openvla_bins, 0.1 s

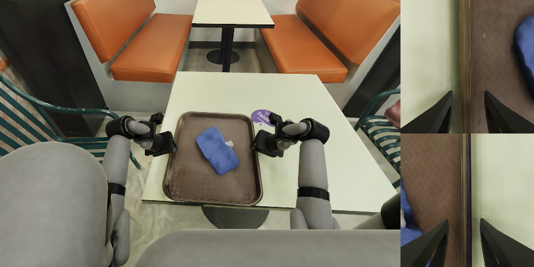R 205 53 732, -35 23 91, 90 35 26, 33. L -104 58 729, 43 28 86, 90 -24 -37, 33. Base. Camera 589, 0 -69 -72

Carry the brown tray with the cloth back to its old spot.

131 129 125 126 128 128 100 126 127 126 127 128 127 99 128 128 128
